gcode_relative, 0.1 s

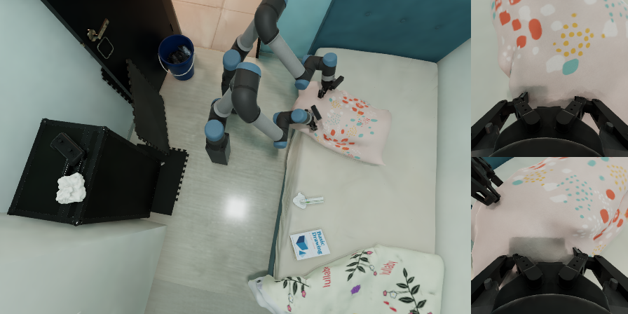R 602 -18 564, 51 34 -79, 55 -83 0, 85. L 663 180 573, 32 -20 -93, -55 -84 0, 85. Camera 221 -673 1881, -5 23 -97, 98 21 0

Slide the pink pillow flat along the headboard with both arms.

T1 G91 G1 X0.0 Y0.0 Z0.0 A0.0 B0.0 C0.0 S45.0
T2 G91 G1 X0.0 Y0.0 Z0.0 A0.0 B0.0 C0.0 S45.0
